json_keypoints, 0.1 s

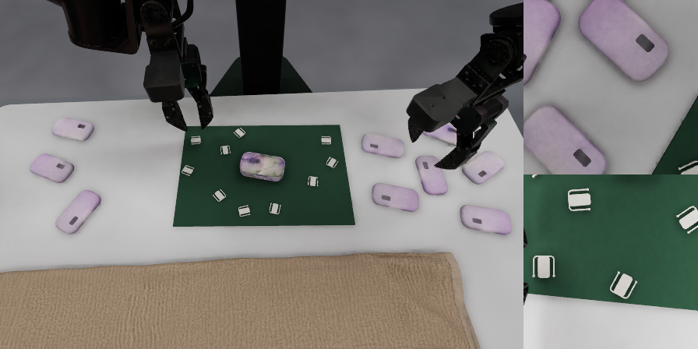R 320 -152 40, 14 1 -99, 8 -100 0, 29. L 409 303 48, 0 0 -100, -89 -45 0, 60. Camera 715 -23 559, -47 1 -88, 4 100 -1
{"right": {"points": [304.0, -153.2, 158.5, 318.4, -127.5, 39.6, 322.1, -176.4, 39.6]}, "left": {"points": [408.8, 303.0, 168.5, 372.9, 285.1, 48.5, 444.3, 320.6, 48.4]}}

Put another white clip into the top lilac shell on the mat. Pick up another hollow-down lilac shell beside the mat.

{"right": {"points": [304.0, -153.2, 158.5, 318.4, -127.4, 39.6, 322.1, -176.5, 39.6]}, "left": {"points": [408.8, 342.3, 165.5, 374.2, 321.4, 45.5, 442.9, 363.0, 45.4]}}
